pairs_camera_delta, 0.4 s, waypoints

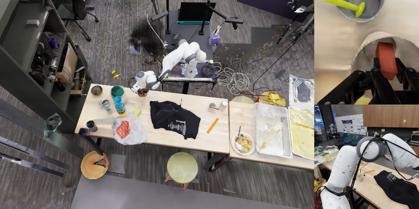R -150 -114 2089, -1 44 90, 100 9 -3, 28. Camera 1897, 0 -47 -88

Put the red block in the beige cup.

position x=-1 y=+9 z=+14 rotation rx=-1.9 ry=+0.9 rz=-0.3 grip=-27
